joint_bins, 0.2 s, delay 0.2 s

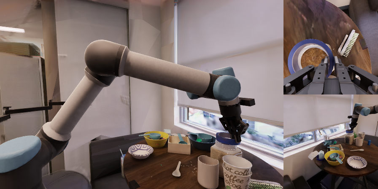R joints -205 -53 68 -120 -87 -10, 780 -208 188, 24 -7 -97, -25 -97 0, 12. Camera 163 -551 414, 44 89 -6, 90 -44 -1

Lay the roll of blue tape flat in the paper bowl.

133 113 147 123 127 133 0
